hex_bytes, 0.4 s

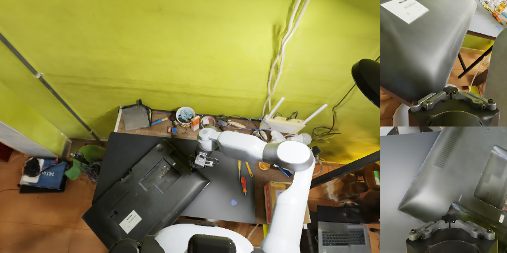R 26 1215 304, -22 95 -23, -94 -15 29, 0. L -207 1247 -108, 57 63 52, 82 -47 -33, 0. Camera 1252, 1 91 42, 100 -1 0

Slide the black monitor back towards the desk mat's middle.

8B76CB8038088187EDFFF8E568D78F82D81781BFFF
